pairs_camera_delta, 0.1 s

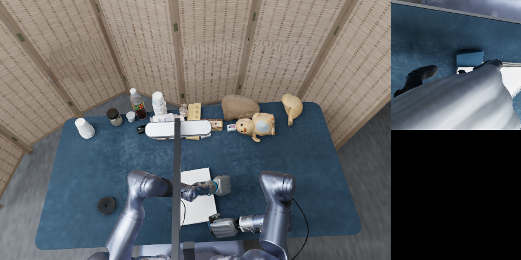R 112 412 1157, -6 15 99, -98 18 -8, 57, tips 15 78 127, 16 125 150, -9 77 98, -18 85 79, -40 99 85. L 88 290 1222, -37 43 82, 89 -11 45, 38, tips -18 88 112, -3 122 139, 9 86 83, 29 82 79, 45 94 67. Camera 1269, -2 -50 -87

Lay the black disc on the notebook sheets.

R: position x=+20 y=-10 z=-13 rotation rx=+0.0 ry=+0.1 rz=+0.1 grip=+6 thumb thumb_x=+0 thumb_y=+0 thumb_z=+0 index index_x=+0 index_y=+0 index_z=+0 | L: position x=-3 y=-13 z=-21 rotation rx=+0.0 ry=-0.1 rz=-0.1 grip=+1 index index_x=+0 index_y=+1 index_z=+0
